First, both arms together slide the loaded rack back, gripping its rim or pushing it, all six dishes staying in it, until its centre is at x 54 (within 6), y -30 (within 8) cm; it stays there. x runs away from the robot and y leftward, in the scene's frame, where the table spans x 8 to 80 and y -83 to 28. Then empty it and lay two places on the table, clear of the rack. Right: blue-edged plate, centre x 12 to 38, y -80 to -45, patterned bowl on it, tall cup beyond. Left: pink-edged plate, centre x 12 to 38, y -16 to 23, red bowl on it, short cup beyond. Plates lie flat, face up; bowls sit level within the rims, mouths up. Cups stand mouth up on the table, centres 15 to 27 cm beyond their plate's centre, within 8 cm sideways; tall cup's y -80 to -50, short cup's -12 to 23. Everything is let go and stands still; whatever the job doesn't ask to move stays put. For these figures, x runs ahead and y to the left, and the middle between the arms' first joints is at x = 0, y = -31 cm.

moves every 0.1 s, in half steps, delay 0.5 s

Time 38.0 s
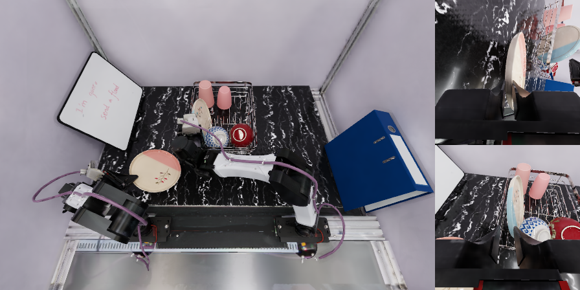C559 R473667366489521597599495512028 L413691328529549583554421528012

R476476536504494508500 L503548497505508512490
R478474535504496508500 L501548496501508515490
R479478531504496506500 L501548492497508516490
R481480527504496506500 L501548490496508518490
R481480525504496506500 L499550489494506519490
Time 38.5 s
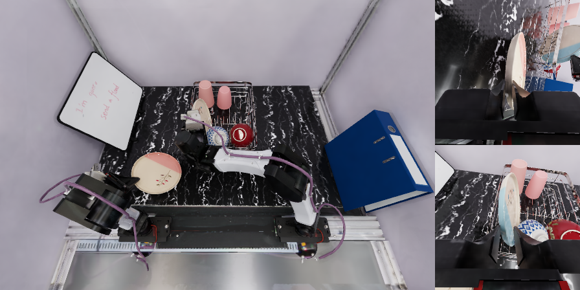C559 R476672374492523597599492510028 L413699328532547582550418528012

R481480525504496508500 L500552487493506521490
R481476527506496508500 L501556485491506522490
R479476525506496508500 L497554484488506523490
R481474519506496508500 L495552484488506525490
R481474513504496506500 L493548483488506525490
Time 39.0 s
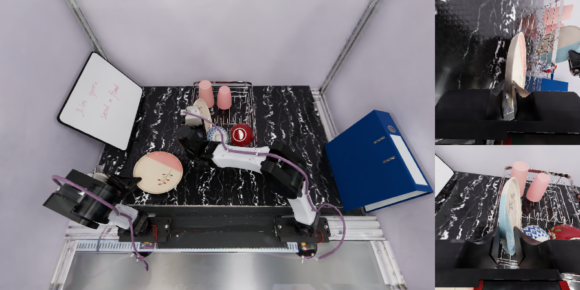C559 R475672378492523597599493510028 L413702329534543584547415524012

R482472509504496508500 L493548483487506527490
R482472509504496508500 L493548483485506527490
R483476507504496508500 L494546481485508527490
R485478508504496506500 L491546482485506527490
R492488506 L489544482483506526490
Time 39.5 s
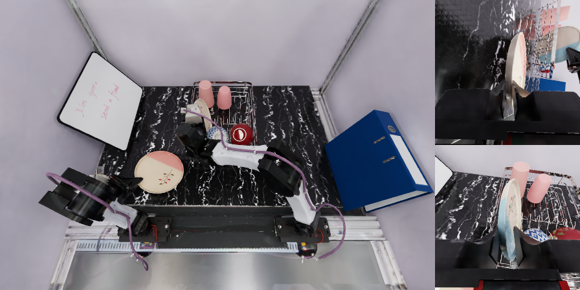C559 R475673381492523597599493510028 L414703330535540585545413522012

R495494503 L489544482483506526490
L487540483482506524490
L487536483483504520490
L488532486482502515490
L489526488486502512490
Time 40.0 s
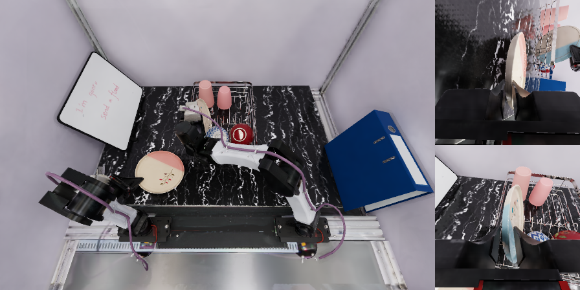C559 R473670382490521597599495511028 L415703330535538586545413521013

L490520491486500510490
L491514495491500508490
L492508498494500504490
L494502500
L493498502
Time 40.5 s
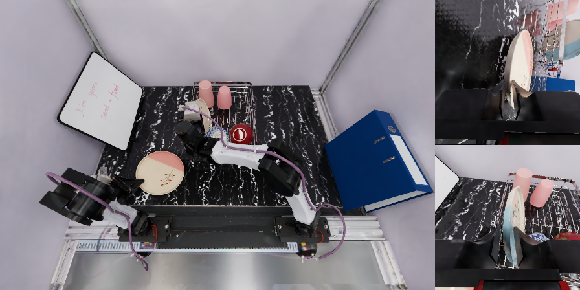C559 R473670382489520597599495512028 L415706329534543584552417522015

L493498502
R500502500500502500472 L493494502502498501517
R500502500500500500472 L494492500502498501517
R500502500500500500482 L493490496502500501516
R498504499499500502488 L487494489499500504505
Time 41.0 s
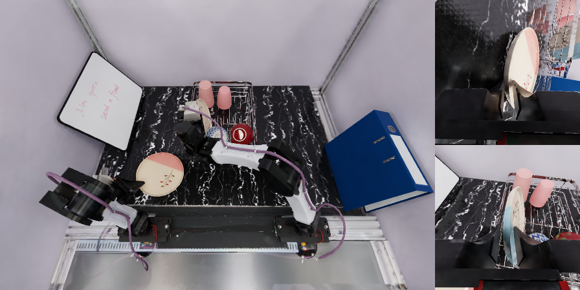C559 R473669382489520597599495512028 L414709327533548581554420526016

R498504499499500502488 L481494479
R498504499499500502488 L481490473494496498500
R496490501 L485486462494496494500
R494478500 L495480452494496487500
R487450500 L507454454494496479500
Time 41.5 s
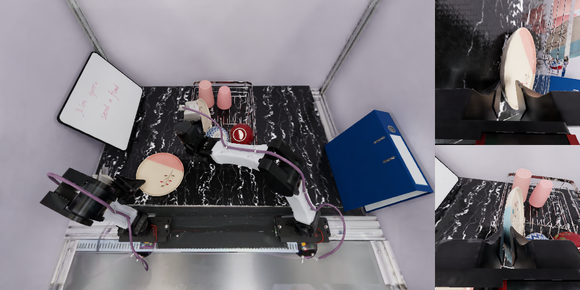C559 R473669382490520597599495511012 L415708327534546582555419522029

R484424499 L519428460495498475500
R479388500 L546404481495500475500
R475356500504500508490 L569382501500498475500
R475332498508500509490 L594390522502496475500
R485344495511500510490 L587416524503492465500
